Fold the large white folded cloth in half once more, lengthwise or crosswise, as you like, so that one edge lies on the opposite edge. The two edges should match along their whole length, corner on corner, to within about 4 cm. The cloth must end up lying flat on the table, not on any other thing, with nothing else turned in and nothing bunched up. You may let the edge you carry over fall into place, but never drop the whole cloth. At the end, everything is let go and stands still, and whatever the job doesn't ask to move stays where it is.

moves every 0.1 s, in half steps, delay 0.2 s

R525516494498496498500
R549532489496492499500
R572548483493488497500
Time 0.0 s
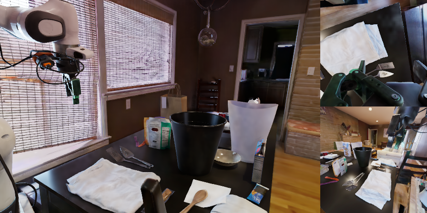C512 R414538435494598521439480577089e359476316

R569542486495490497500
R575546487493488497500
R579546486493486495500
R588552482493484493500
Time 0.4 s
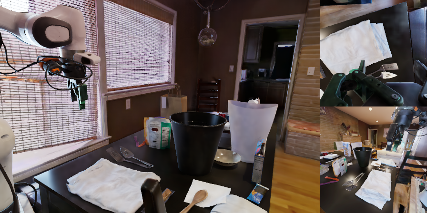C512 R421544433493598519436481574089e361474318

R577544484493488495500
R578546484493488495500
R580546484493486495500
R588552481493484495500
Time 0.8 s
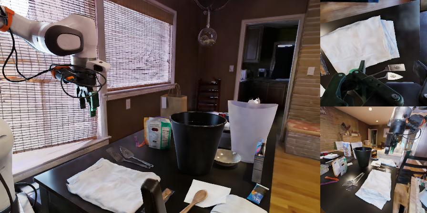C512 R431550431493599516431484571089e365470323

R575544485493486495500
R578546484493486495500
R582548483493486495500
R590550480491484495500
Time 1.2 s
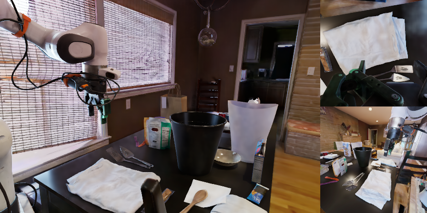C512 R440557428494599513427487567089e370466328

R576542482493488495500
R580544484491486495500
R585542485491486495500
R595546486491484495500
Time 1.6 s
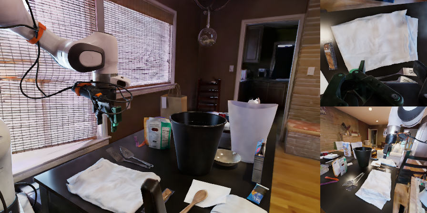C512 R450564425495599510423490563089e375463334

R583538487493486495500
R585542487493486495500
R587544487491486495500
R593546484491484495500
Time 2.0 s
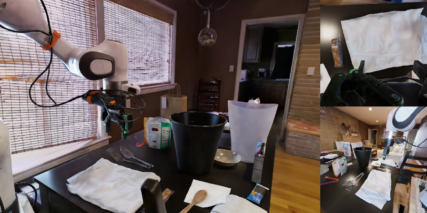C512 R460571423497600507419493558089e381461341

R583540487491486497500
R577536488493488497500
R571530491493488497500
R564526492493490495500
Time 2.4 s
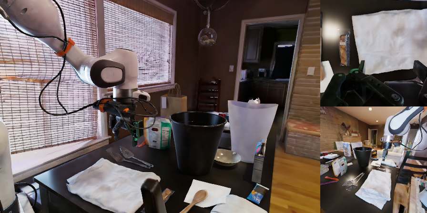C512 R469577420497600504416496553089e389459347

R557522491495490497500
R551518492495492497500
R545514493495492497500
R543510493495494497500
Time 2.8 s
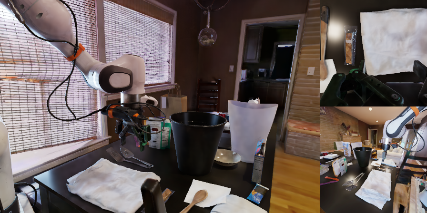C512 R475582419498600502414497550089e394459352

R540508494497494496500
R540508494497494496500
R540510494497494496500
R534506495497494496500
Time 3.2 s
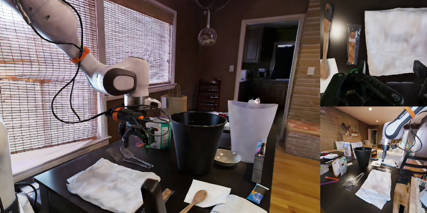C512 R478584419498600501413498549089e397459355

R530504495497496496500
R526500496
R524498496
R522498497
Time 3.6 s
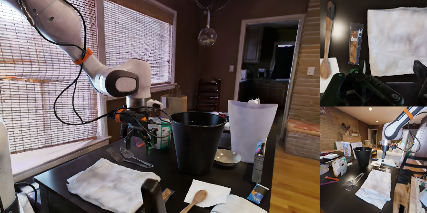C512 R480585418498600501412498548089e399459356

R522498497
R518500497
R512500498
R506502499
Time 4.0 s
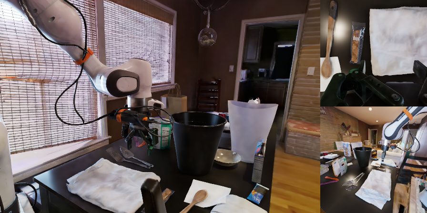C512 R482585418500600500412499547089e399459356

hold
hold
hold
hold
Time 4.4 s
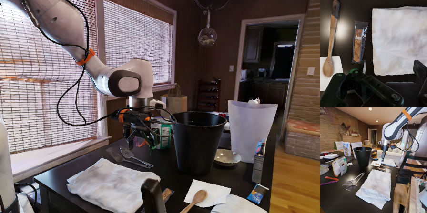C512 R483585418500600500412500547089e400459357

hold
R504528499500500500475
R512556498500500500475
R516584498500500500478
R511578494500500502488
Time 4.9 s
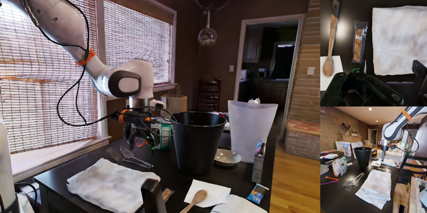C512 R484586418500600500412500547081e401459358

R511586494500502502471
R512586496500502502474
R514594500502504502476
R510578500503504504486
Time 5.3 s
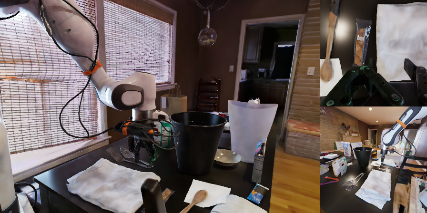C512 R487597417501600499411501546056e408461364

R506584501503504504488
R507584503503504504492
R507584505502504502494
R507574505
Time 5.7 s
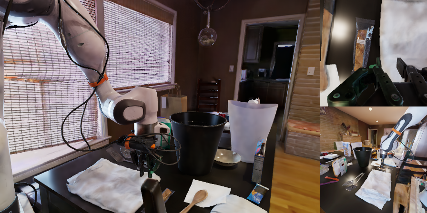C512 R488609417501600499411501546032e416464371

R505564505
R503554508
R502544510
R500536510
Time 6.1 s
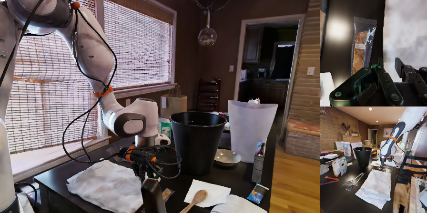C512 R489620416501600498411502546029e423468377

R500528510
R499524508
R499520508
R499520508
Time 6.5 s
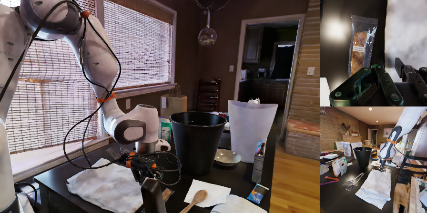C512 R489625416501600498411502546029e427470380

R497520509
R497522509
R497520507
R497516507
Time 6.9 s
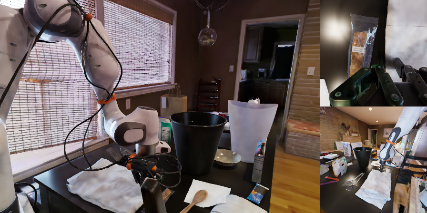C512 R489627416501600498411502546029e428471381

R497514507
R497512507
R497512507
R497512507
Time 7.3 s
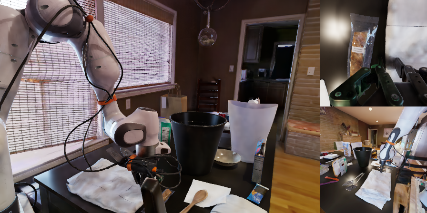C512 R489628416501600498411502546029e428472381

R497512507
R497510507
R497510507
R497510507
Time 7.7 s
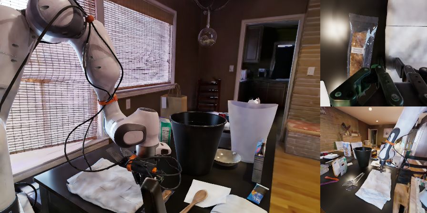C512 R489628416501600499412501547029e429472381

R497510507
R497510507
R497510505
R497510505
R497510505
R497510505
R497510505
R497506505
R497504505
R497504505500500502471
R497504505500500502471
R497504505500500502473
R498504498500502502484
